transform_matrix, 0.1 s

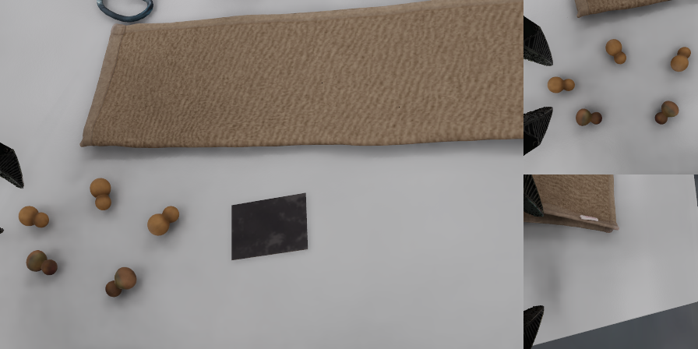R 525 -472 35, 53 9 -84, 3 -100 -9, 95. L 389 423 51, -2 -8 -100, -98 22 1, 50. Camera 149 -211 710, 35 41 -84, 14 -91 -39
right matrix: 0.846 0.029 0.532 0.525 -0.021 -0.996 0.088 -0.472 0.532 -0.085 -0.842 0.035; gripper: 0.095
left matrix: -0.220 -0.975 -0.024 0.389 -0.972 0.222 -0.082 0.423 0.085 0.006 -0.996 0.051; gripper: 0.050

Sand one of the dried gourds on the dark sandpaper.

left matrix: -0.219 -0.975 -0.023 0.391 -0.972 0.221 -0.083 0.424 0.086 0.004 -0.996 0.044; gripper: 0.049
